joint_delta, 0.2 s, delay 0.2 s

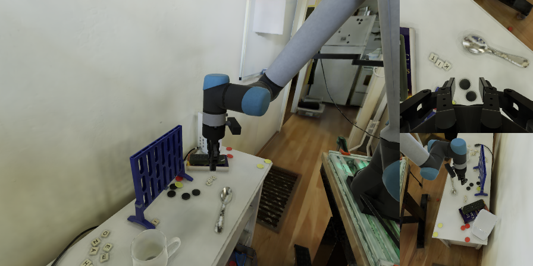R joints -198 -69 126 -147 -90 137, 486 -12 140, 0 0 -100, -42 91 0, 37. Camera 323 548 525, 32 -85 -42, -93 -36 1

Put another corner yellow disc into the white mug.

R273572560371499273500
